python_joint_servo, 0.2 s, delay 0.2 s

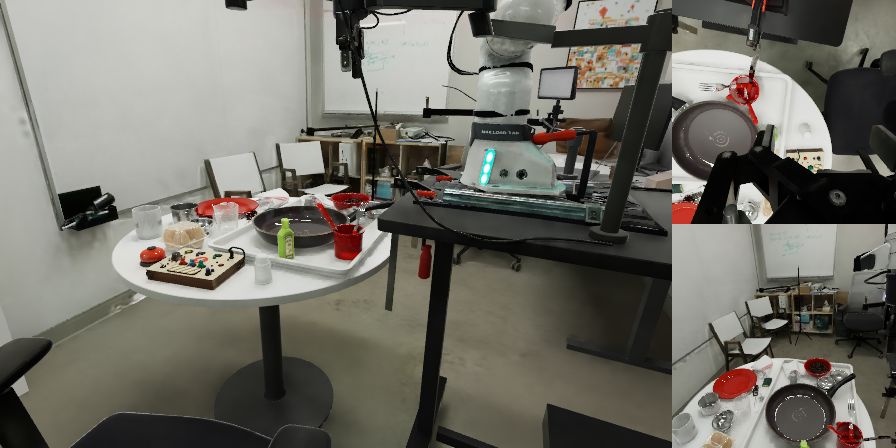R joints 12 -35 12 -156 15 119 7, 300 162 477, -7 9 -99, -13 99 9, 89. Camera -16 935 430, 39 -86 -33, -91 -42 0
arm.servo_j([0.208, -0.604, 0.208, -2.726, 0.259, 2.082, 0.118])
arm.gripper.move(0.089)

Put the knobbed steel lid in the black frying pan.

arm.servo_j([0.149, -0.473, 0.179, -2.671, 0.220, 2.161, 0.072])
